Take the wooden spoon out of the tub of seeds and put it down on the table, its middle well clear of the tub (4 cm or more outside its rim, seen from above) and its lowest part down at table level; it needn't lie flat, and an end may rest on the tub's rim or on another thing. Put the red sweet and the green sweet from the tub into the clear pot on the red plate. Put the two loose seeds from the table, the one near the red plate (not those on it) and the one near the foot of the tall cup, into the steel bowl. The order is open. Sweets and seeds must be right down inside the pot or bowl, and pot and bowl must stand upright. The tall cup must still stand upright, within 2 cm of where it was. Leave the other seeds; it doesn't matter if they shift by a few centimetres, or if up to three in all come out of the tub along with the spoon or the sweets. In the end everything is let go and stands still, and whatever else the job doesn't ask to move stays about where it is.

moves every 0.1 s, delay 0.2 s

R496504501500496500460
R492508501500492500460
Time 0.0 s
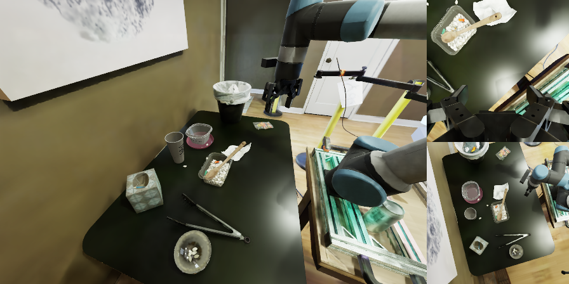C538 R558566381499600499591501541085

R482519502499482499460
R474528503498474498461
R465539504497465497477
R462542504498461497485
R461545504498459497500
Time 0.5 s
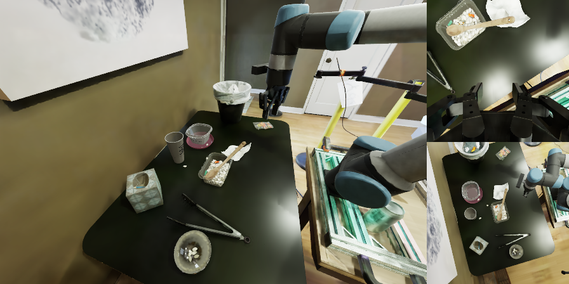C538 R549574382501600497575501566032

R461544505498459497500
R461545505498459497500
R460544505499459497500
R460544505500459497500
R460543505500460497500
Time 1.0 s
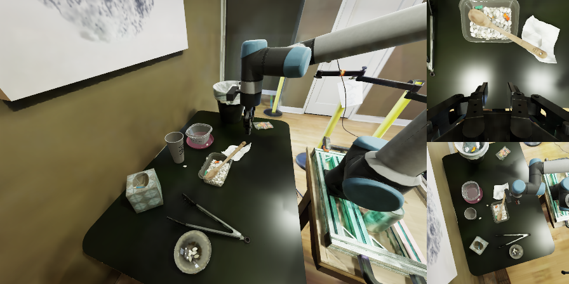C538 R531594385507600498521501598030

R461543505501460497500
R460543505501459497500
R461544505501459497500
R461544505501460497500
R472548505501470498500
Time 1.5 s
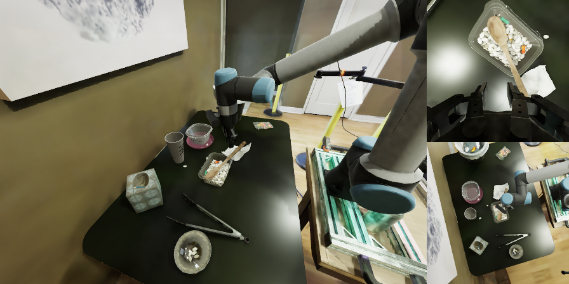C538 R512613387510599505459500591030

R482551505501479498500
R496542503500491499500
R500531501500496499500
R503515499
R502509499
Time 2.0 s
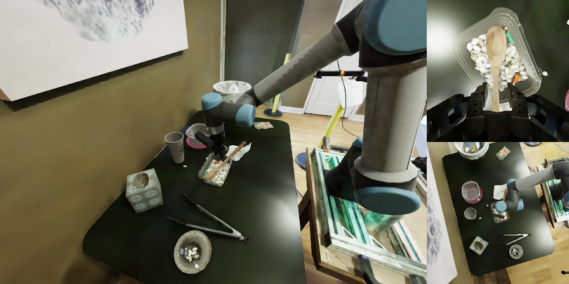C538 R505631390510599509433500574030

R503503499
R503503499
R503502499
R502502499
R502502499
hold
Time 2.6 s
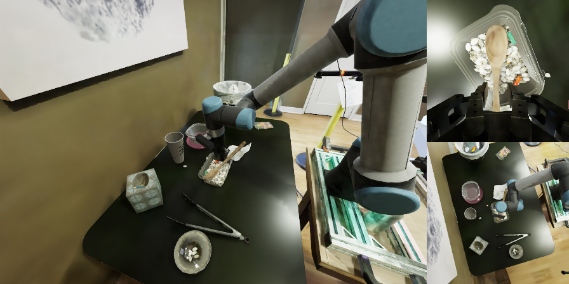C538 R505633390510599509433500574030

hold
hold
hold
R501506501
R503512502
R505525504
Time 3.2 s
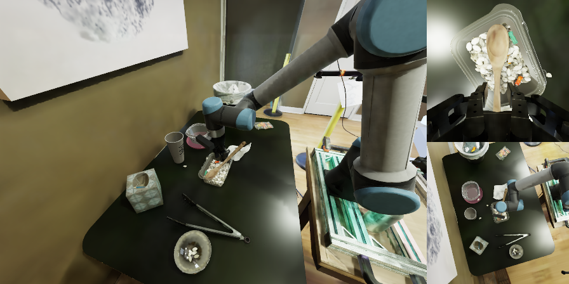C538 R505633389510599509433500574030

R506533505
R505532505
R504524503
R502512502
R501505501
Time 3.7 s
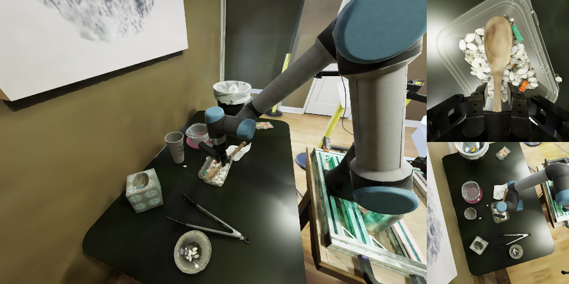C538 R507645391510599509433500574030

hold
hold
R500500501500499500470
R500500501500499500470
R500500501500499500471
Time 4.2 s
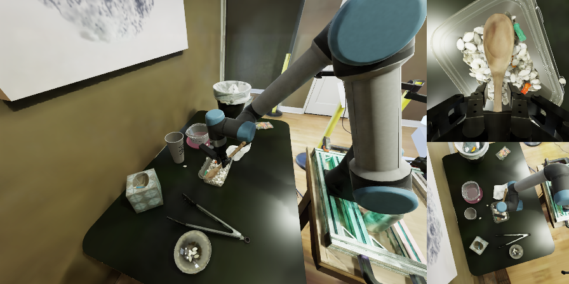C538 R507646391511599509433500574029

R500500501500500500483
R500493501500500500482
R500486500500501500482
R500468500
R499456501
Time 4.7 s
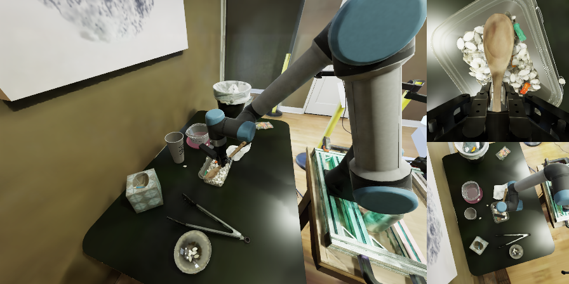C538 R508645391511599509432501574018

R499457501
R498468501
R499484501
R498491501
R499497501
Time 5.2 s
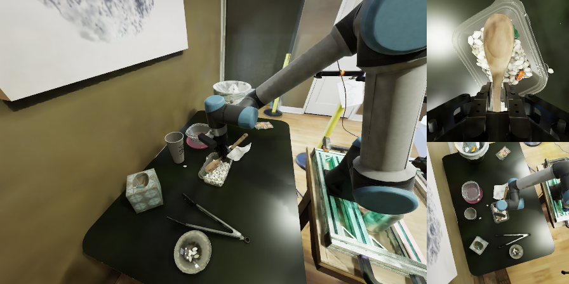C538 R508631391511599509433501574018

R499497501
R499497501
R499497500
R499498500
hold
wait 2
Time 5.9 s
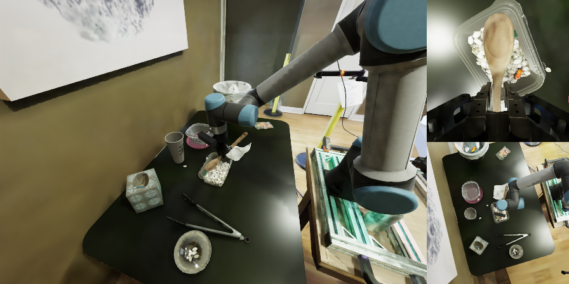C538 R508630391511599509433501574018

R506499500499499501490
R513498500498499502490
R533498500495497505490
R547498500493497508490
R556499501492496509490
R553499501492496509490
R540500502494497506490
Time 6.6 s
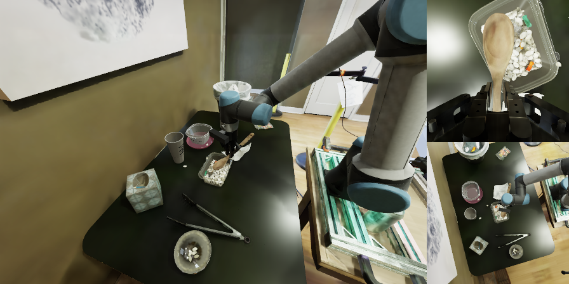C538 R522629391502600502430500572018

R528501501496498504490
R524508501496498503490
R529514500495498505490
R525527501496498504490
R516536500497499503490
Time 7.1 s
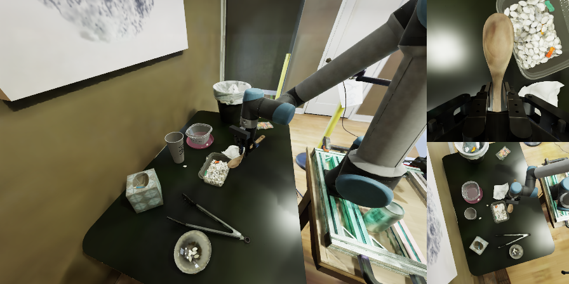C538 R537631392494600493427500568018

R507543500
R504542499
R502542499
R502542498
R502535498
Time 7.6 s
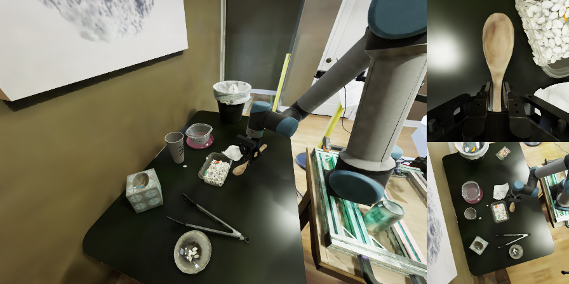C538 R541647393491599491426499568018

R502528498
R501515498
R502508498
R502502498
R501502498
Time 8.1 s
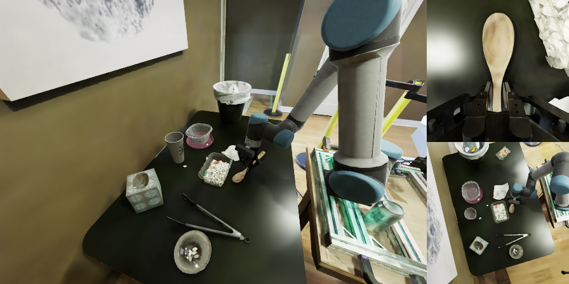C538 R541658393491599491426500568018

R501502499500500499516
R501502499500500499516
R501501499500500500516
R500501499500500500510
hold
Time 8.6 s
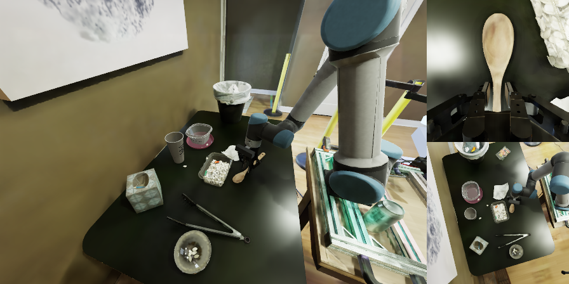C538 R541658392492599491427500568034

hold
hold
hold
R500493499
R500486499
R495467501501501500500
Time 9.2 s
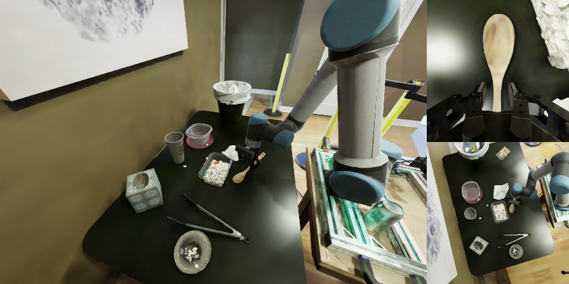C538 R542658392492599491427500568034

R490454503502502500500
R478452505504506499485
R470460506505509498485
R471475506505509498485
R478484505504506498500
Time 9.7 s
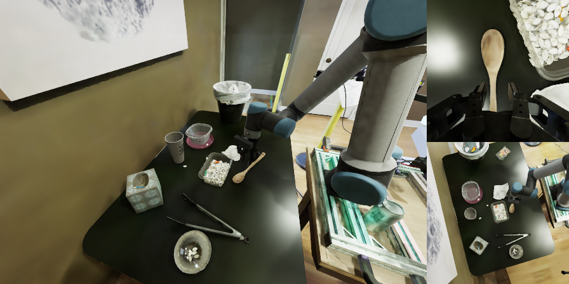C538 R536642393493600495431499572020

R477490505504507498500
R469490506505509497500
R453492509508514496500
R443495512510517494500
R440501512510518493500
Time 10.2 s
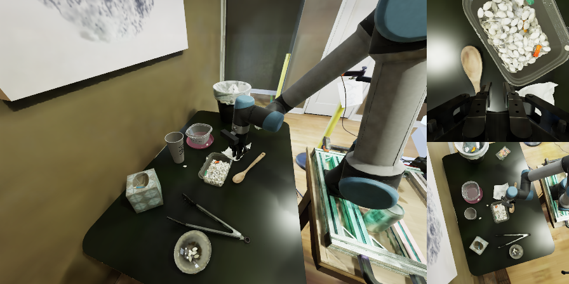C538 R522636396497600503441496581019

R445505511508517493500
R461506507505512495500
R473504505504508496500
R490502502502503498500
R495501501
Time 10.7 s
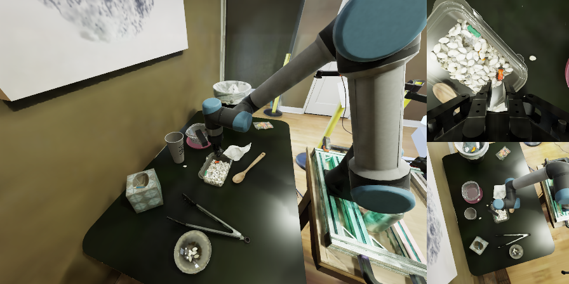C538 R501637400508599514461490591019

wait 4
R500506501
R501513502
R503527504
R504536506500499500500
R504535506
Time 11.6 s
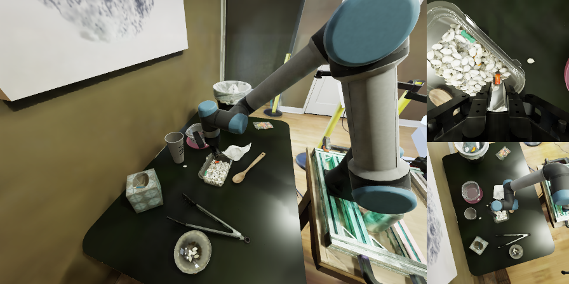C538 R500641401509598515461490592019

R503526504
R503513502
R502506501
R502501501
R501501501
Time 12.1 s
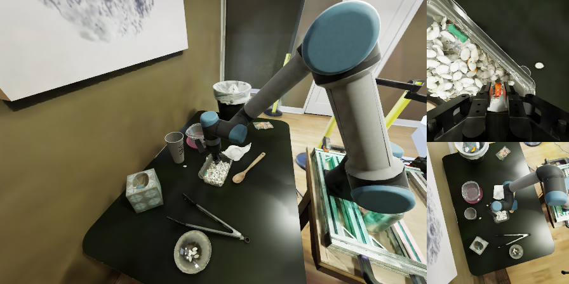C538 R501651402509598515461490591019

R501501501499500500482
R501501501499500500482
R501500501500500500482
R501500501500500500491
R500493499500500500491
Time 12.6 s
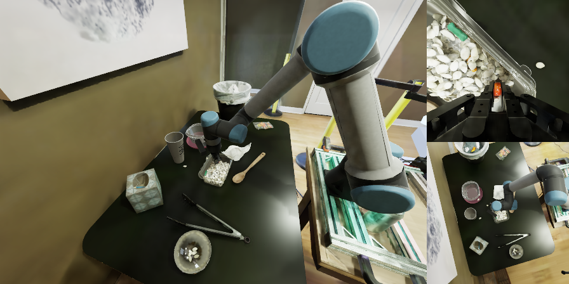C538 R501652403509599514461490591009

R499485497500500500491
R497467496
R496455496
R496457497
R497467498
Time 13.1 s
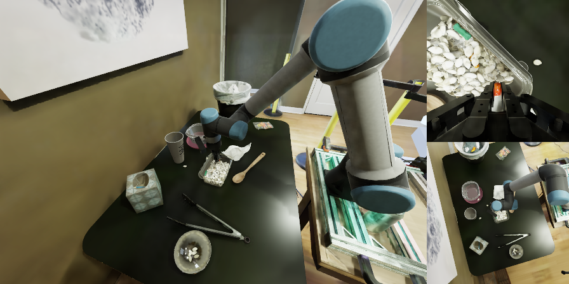C538 R501643402510598514461490591009

R498483499
R498490500
R498497500
R498497500
R498497500
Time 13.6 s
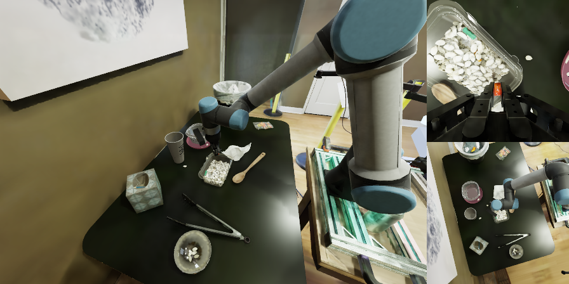C538 R500635401510598515461490591009

R499497500
R499498500
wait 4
R497497506
R494495511499501501491
R487490528498502501491
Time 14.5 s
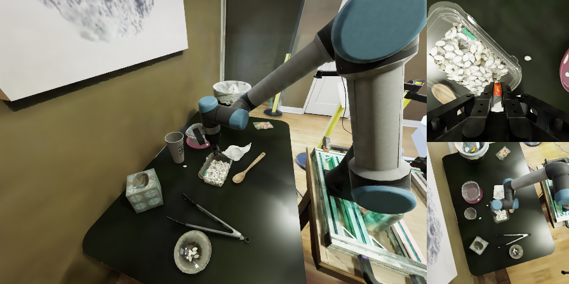C538 R500635402509598515461490591009

R483487540497503501491
R476484556496503502491
R474483561495503502491
R473489567495503503491
R474495568495504502491
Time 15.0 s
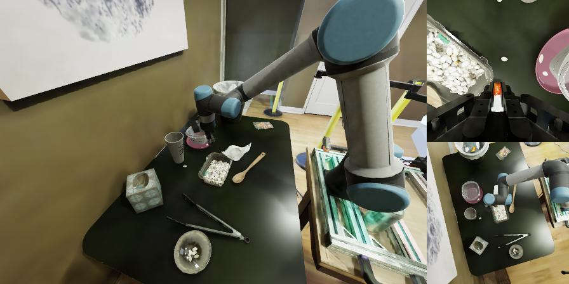C538 R491627420506599511464492593009

R476507569495504503491
R477513570495504502491
R480523567495503503491
R481528565495503502491
R487541549496502502491
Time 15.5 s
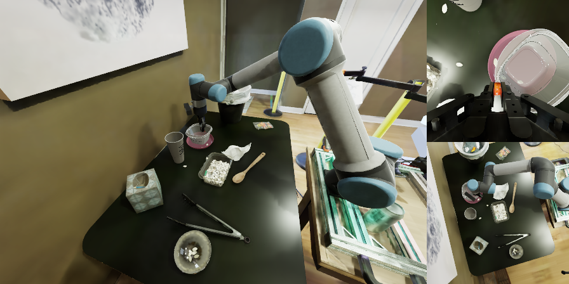C538 R479628451502600504470497595009

R491550536497502501491
R498556516
R500555508
R503543501
R502533501
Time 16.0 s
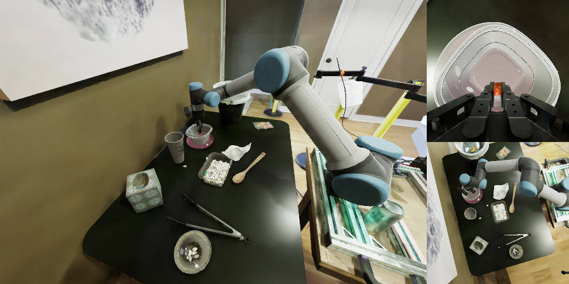C538 R474647465500600500472500596009

R503518501
R503511501
R503505501499500500514
R503505500499500500512
R503505500499500500512
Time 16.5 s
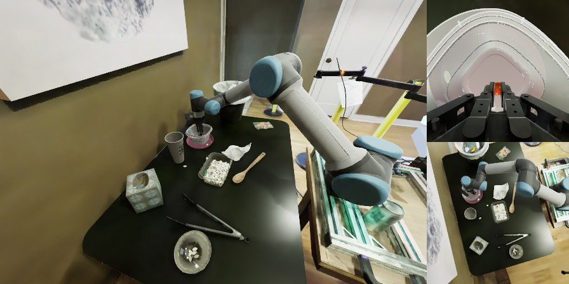C538 R474654465500600500472500596009

R503505500
R501503501
R501502500
hold
hold
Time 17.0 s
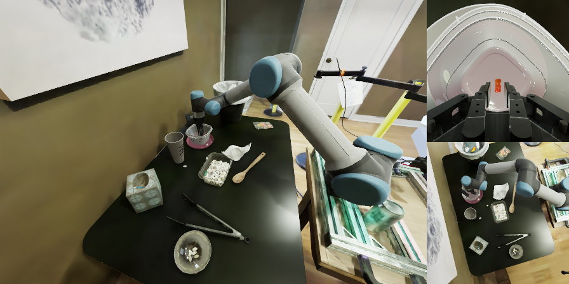C538 R475655465500600500472500596021

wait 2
R500493501
R500486501
R500466499
R500450497
R502438486501503501514
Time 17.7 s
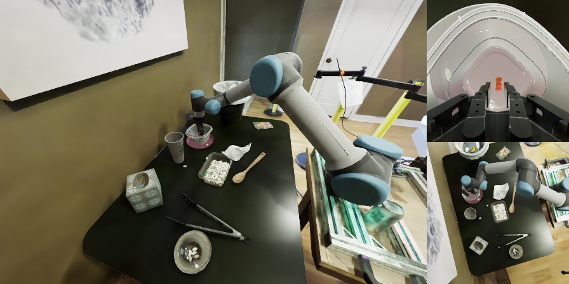C538 R475652465500600499472501596021

R503437475501506501514
R506449454500510502513
R509462442500512503500
R512480430500513504500
R512487428500514504500
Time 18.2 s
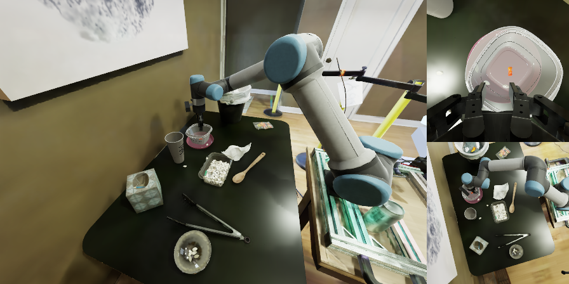C538 R478630452499600499482501598035

R512497426500514504500
R512500426500515504500
R512505427501515504500
R511508427501515504500
R510512427501514504500
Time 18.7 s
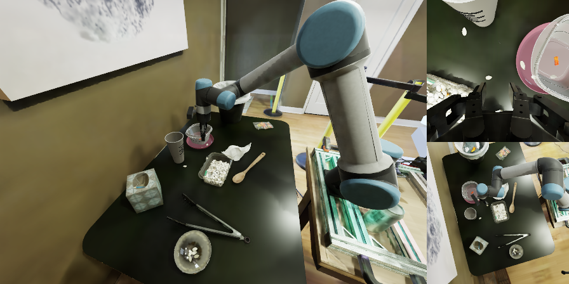C538 R484629420493600500505501600035

R510515428501514503500
R510515434501513503500
R510514440501512503500
R507509458501508503500
R504505471501505502500
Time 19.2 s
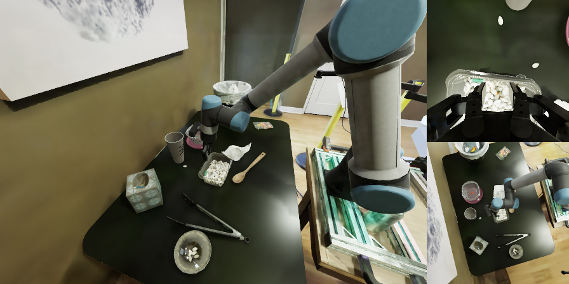C538 R490636389488599503526500597035

R501500487
R500498493
R499497498
R499497498
R500498499
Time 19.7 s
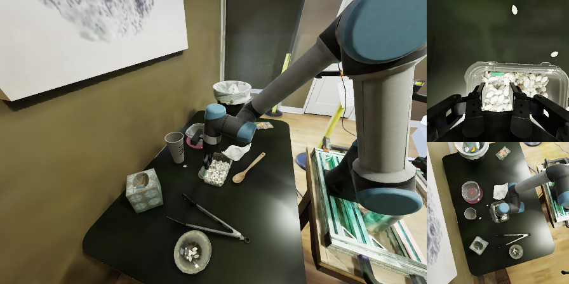C538 R491638382487599504530500595035

hold
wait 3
R499507500
R498514500
R496528501500501499500
R495537501
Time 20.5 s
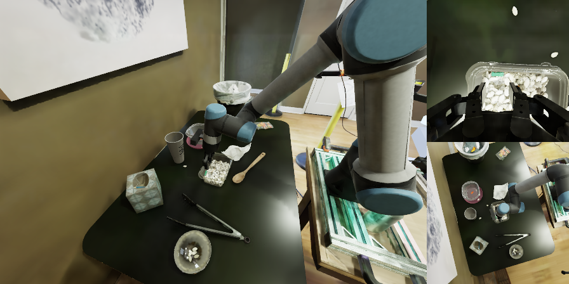C538 R490639382486599504530500595035

R496536501
R497528501
R499515500
R499508500
R500503500
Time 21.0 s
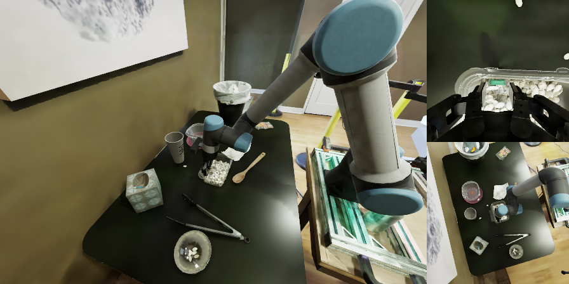C538 R489651383487599505531500595035

R500503500
R500503500500500500465
R500503500500500500465
R500502500500500500466
R501502499499500500477
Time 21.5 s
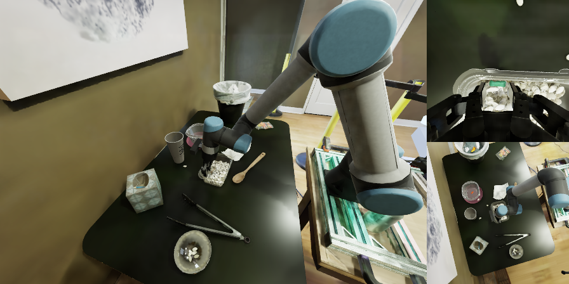C538 R488651383487599505531499595023

R502494499499500500476
R503487499500500500476
R505469499
R505457499
R503458499
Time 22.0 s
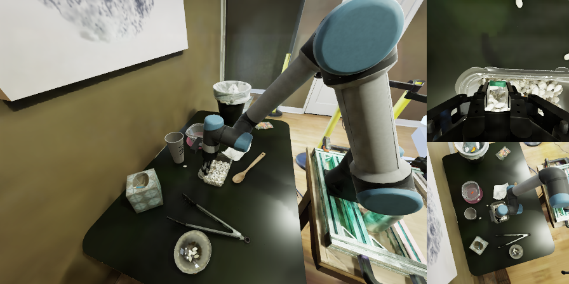C538 R489647383487599505531499595024

R501470500
R500485500
R500492500
R499497501
R499498501
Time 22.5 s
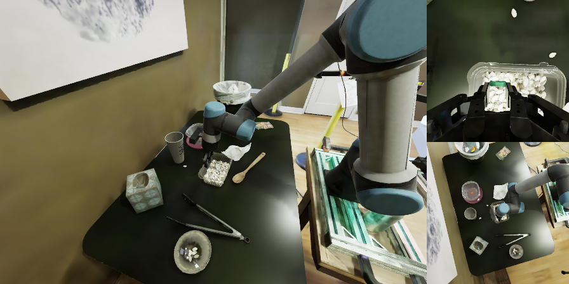C538 R490635382487599505531500595024

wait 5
R500499507499499499490
R500499513499497499490
R499498531499493499490
R499499544500490498490
R498499561500487497490
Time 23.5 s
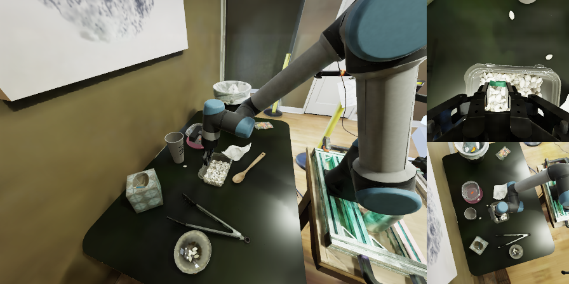C538 R490634386487599504528500596024

R498499567499485496490
R496499571499484496490
R494499570499483496490
R490500570500484496490
R487500570500483496490
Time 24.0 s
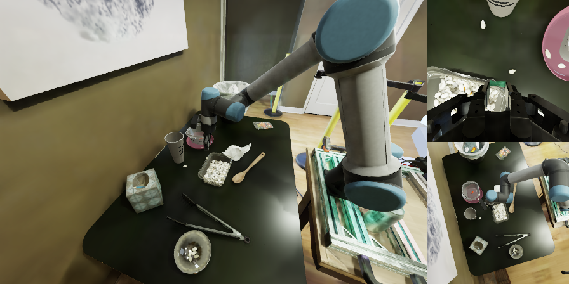C538 R488632416492600501505500600024

R482501569500484496490
R479500568500483496490
R477501566500484496490
R476501565500484496490
R480510555500487497490
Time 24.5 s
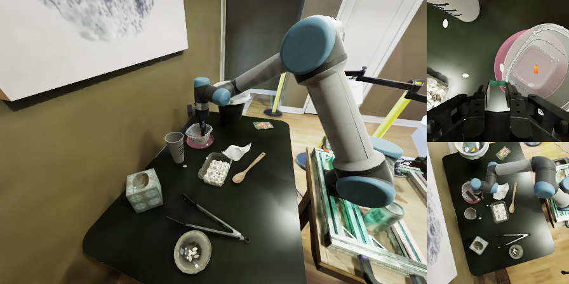C538 R479630447497600500479500598024

R484518545500489498490
R492535525500494498490
R496547513500497499490
R500555503
R500555501
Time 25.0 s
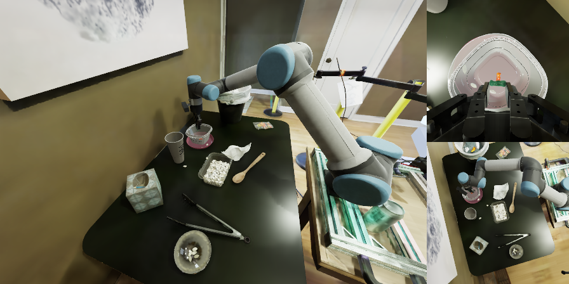C538 R472638464500600500465500594024

R501544500
R502533499
R502518499
R502512499
R502507499500500499514
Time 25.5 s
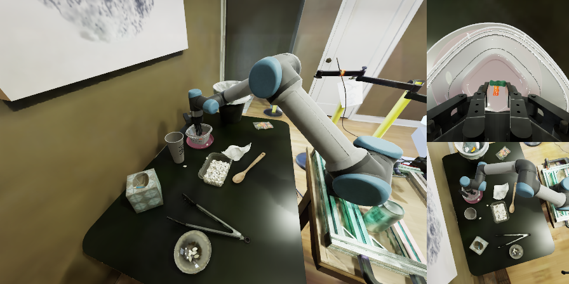C538 R472654465499600500464500593024

R502506499500500499512
R502506499500500499512
R501504499499500499507
R500503499
hold
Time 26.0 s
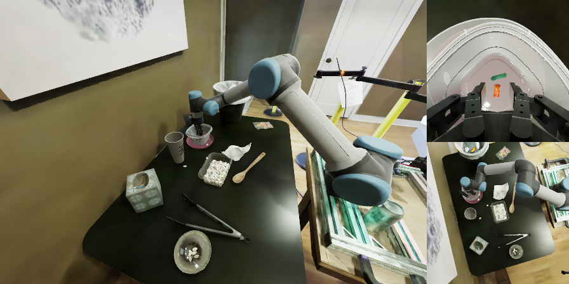C538 R472655465500600500464500593036

hold
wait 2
R500492499
R500484499
R499462496500496500500
R497446493501492501500
